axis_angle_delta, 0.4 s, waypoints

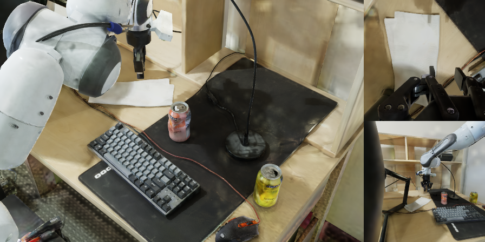R 676 267 148, -1 -1 -100, -74 -67 1, 40. Camera -80 -572 995, 54 48 -69, 66 -75 0

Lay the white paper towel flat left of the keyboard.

position: 0.5 0.4 -10.5; rotation: 0.83 -0.54 -0.14 0.6; gripper: 4.0
